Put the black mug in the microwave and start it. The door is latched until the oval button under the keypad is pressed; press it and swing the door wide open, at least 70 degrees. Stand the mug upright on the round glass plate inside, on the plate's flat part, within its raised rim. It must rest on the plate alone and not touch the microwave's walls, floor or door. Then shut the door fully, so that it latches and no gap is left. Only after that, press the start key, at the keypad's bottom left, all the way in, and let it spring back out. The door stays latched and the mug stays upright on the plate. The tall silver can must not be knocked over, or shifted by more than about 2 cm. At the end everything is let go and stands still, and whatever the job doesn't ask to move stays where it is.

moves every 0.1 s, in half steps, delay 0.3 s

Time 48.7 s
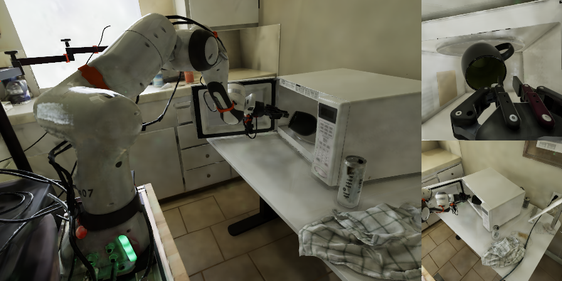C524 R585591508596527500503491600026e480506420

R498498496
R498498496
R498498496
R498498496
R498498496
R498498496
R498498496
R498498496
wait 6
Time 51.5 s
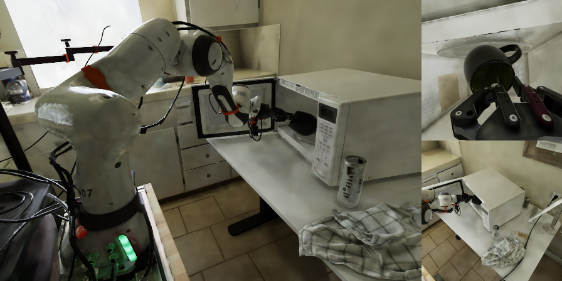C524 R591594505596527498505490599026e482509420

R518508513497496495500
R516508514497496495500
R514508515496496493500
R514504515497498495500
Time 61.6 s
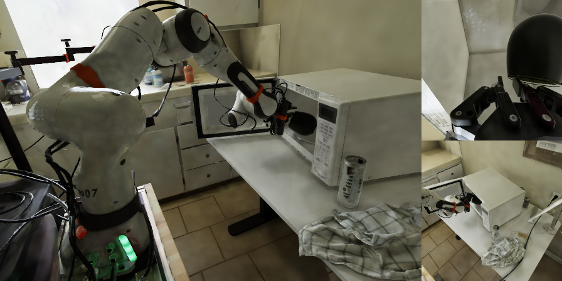C524 R594587506588511547487599502026e476499420

R505504502
R504502503
R498500505
R498500505
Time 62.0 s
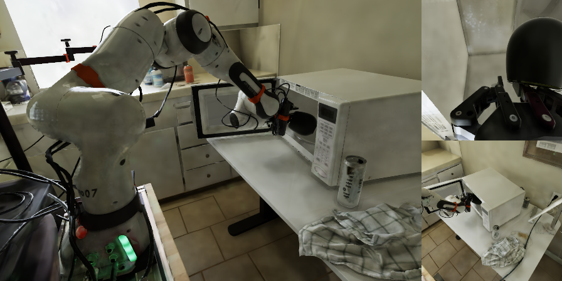C524 R595587505588511547486599502026e477500420

R496500505
R496498505
R496498505
R497498504
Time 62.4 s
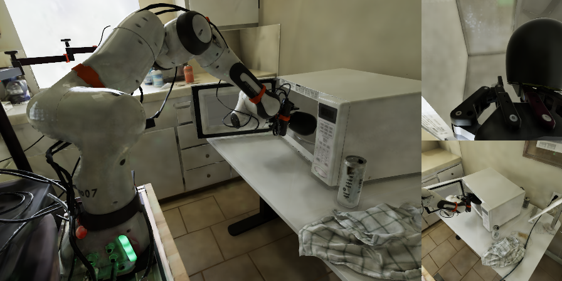C524 R596587505588511547486599502026e477501420

hold
hold
hold
hold
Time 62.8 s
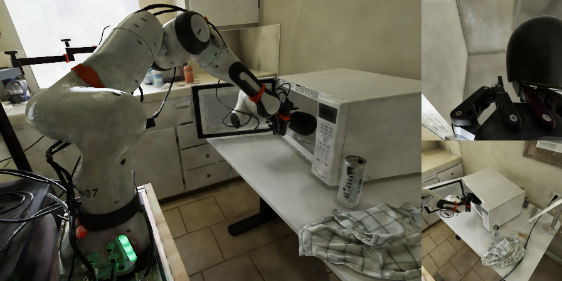C524 R596587506587511547486599502026e476501420

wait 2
R496500497502496499500
R494502492502492499500
R494502492502494499500
R496500488
R496498488
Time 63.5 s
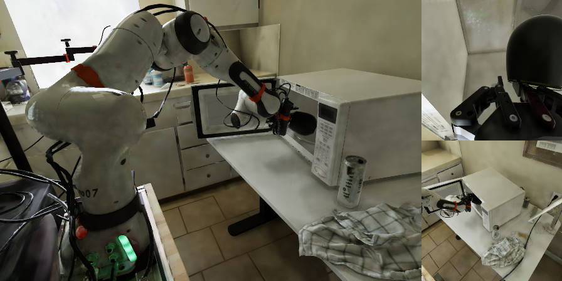C524 R595587506587511549486599502026e476501421

R495498491
R496498488
R495496491
R496492493
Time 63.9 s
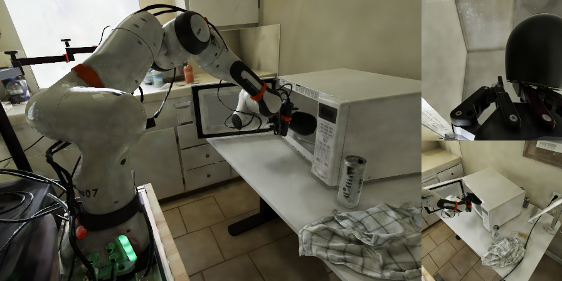C524 R595588506585511551486599502026e476501421

R497492495
R496492497
R495492498
R496494500
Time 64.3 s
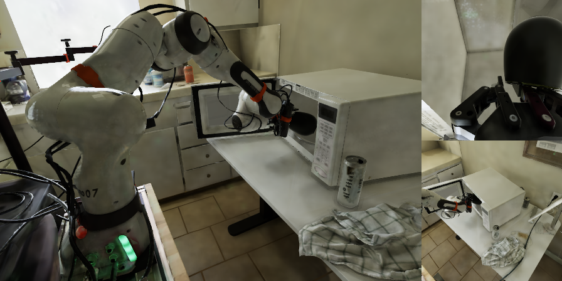C524 R595588505586511551486599502026e476501421

R496496502
hold
hold
hold
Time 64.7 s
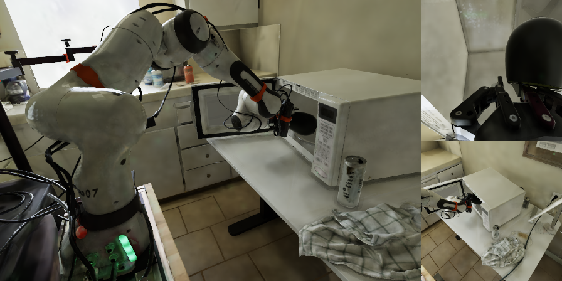C524 R595587505586510550487599503026e476500420

hold
hold
R502500499499500498474
R502500499499500498474
R502502499499500498477
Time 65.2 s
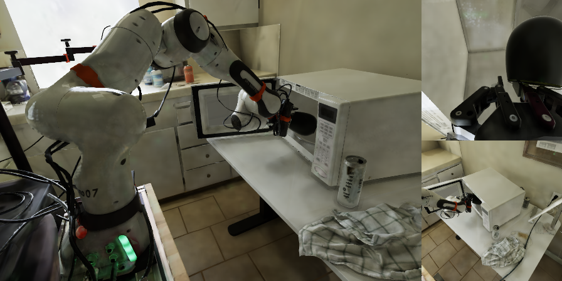C524 R595587505586510551486599503026e476500420

R501500502499500498488
R501500502499500498492
R501500502500500500492
R501500502500500500492
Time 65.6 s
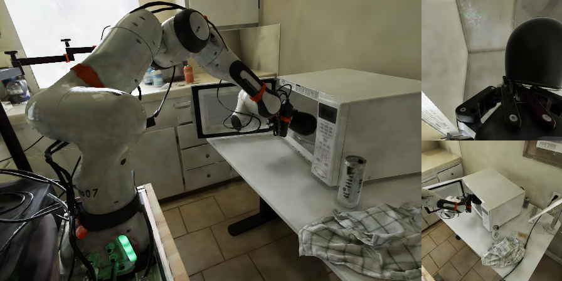C524 R595587504586510551487599503008e476500420

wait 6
R501494502
R501488502
R503482501
R504476503
R504478503
R504478503
R503478501
R503478501
R503478501
R503480501
R502486499
R501492497
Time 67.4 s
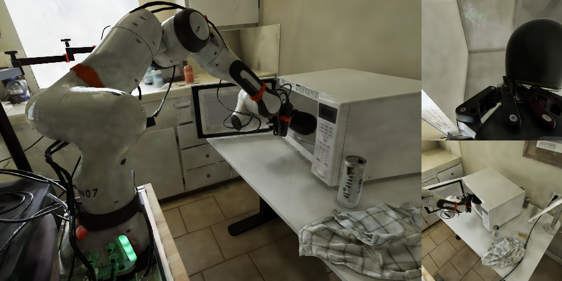C524 R595587505586510551487599502008e476500420

hold
R502504495
R502504495
R501504497
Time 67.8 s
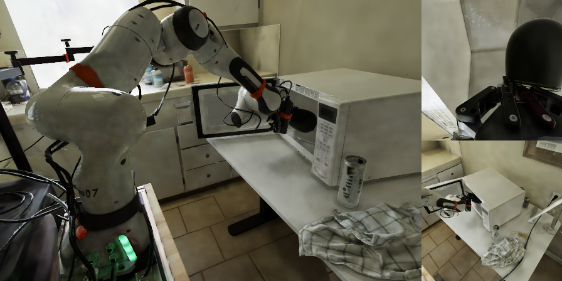C524 R595584505586510551487599503008e476498420

hold
hold
hold
hold
